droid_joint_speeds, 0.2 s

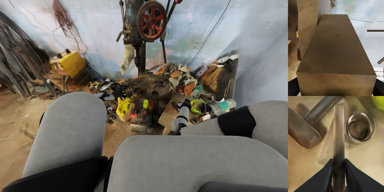R joints 0 -22 36 -83 -17 46 3, 530 -314 60, 43 -27 -86, -58 -81 -3, 19. L joints -10 43 -9 -81 117 53 -20, 572 196 310, 61 -79 -4, 4 -1 100, 60. Torso joints 440. Base. Camera 64 61 756, 69 1 -72, 1 -100 0

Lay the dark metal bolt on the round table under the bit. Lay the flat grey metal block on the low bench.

[0.07, -0.22, 0.01, -0.22, -0.20, 0.10, -0.10, 1.00, 0.02, 0.08, -0.01, -0.05, 0.07, -0.01, 0.08, 0.79, 0.000, -0.001, 0.000, 0.01]
